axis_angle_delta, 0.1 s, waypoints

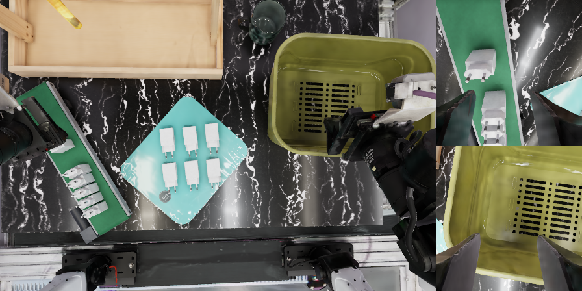R 363 -254 281, 78 6 -62, 8 -100 0, 57. L 347 351 170, 35 14 -93, 38 -92 0, 56. Camera 313 0 741, 1 -4 -100, -2 -100 4

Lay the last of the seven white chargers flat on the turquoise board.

right position: 0.0 0.1 0.0; rotation: -0.33 0.54 0.77 0.2; gripper: 5.6
left position: -1.1 2.0 -0.7; rotation: -0.48 0.87 0.14 11.2; gripper: 5.6
